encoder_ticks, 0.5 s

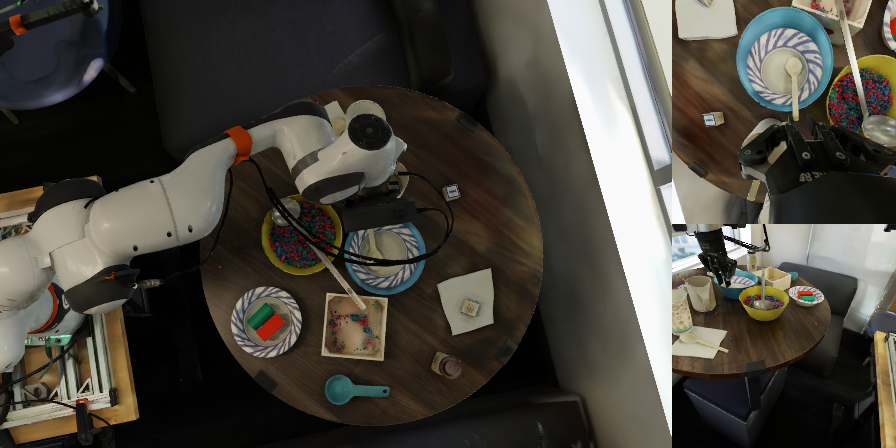R joints 9 43 -1 -65 -11 106 -77, 745 66 95, 0 -18 -98, -100 3 0, 28. Camera 644 -132 1347, 2 14 -99, 98 -19 0
2152,2534,2039,1311,1919,3252,1176,28

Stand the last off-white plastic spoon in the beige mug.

2145,2537,2040,1293,1922,3286,1175,28
